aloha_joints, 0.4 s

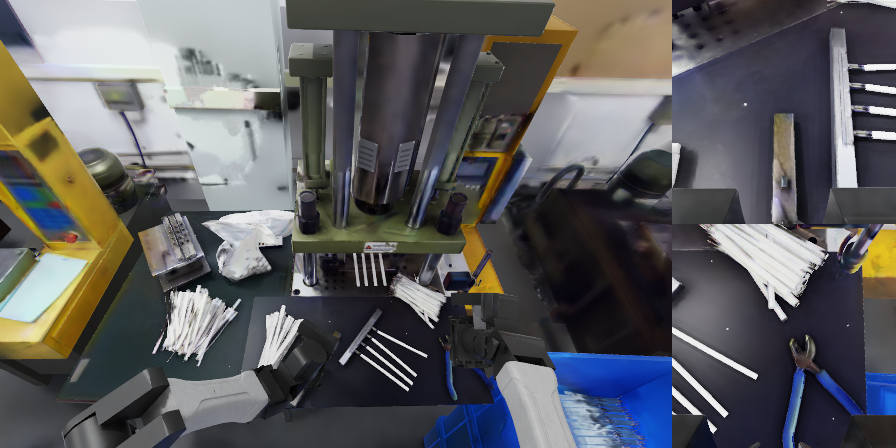R joints -11 61 51 -50 -6 -10, 222 -316 187, 49 0 -87, 0 -100 -1, 27. L joints -54 93 37 14 -17 -13, 252 5 79, 65 -41 -64, -54 -84 -1, 13. Camera -47 -7 909, 69 -4 -72, -2 -100 3
[-0.941, 1.620, 0.646, 0.247, -0.291, -0.232, 0.17, -0.201, 1.069, 0.883, -0.880, -0.100, -0.169, 0.37]

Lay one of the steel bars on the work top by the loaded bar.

[-0.952, 1.625, 0.599, 0.343, -0.311, -0.239, 0.00, -0.201, 1.069, 0.883, -0.880, -0.100, -0.169, 0.37]
